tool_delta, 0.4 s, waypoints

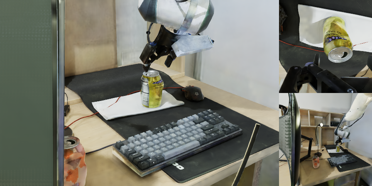R 53 336 1063, -29 88 39, -81 -1 -59, 88. Camera 484, 0 37 93, 100 0 0

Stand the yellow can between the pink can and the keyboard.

R493499550502498501501
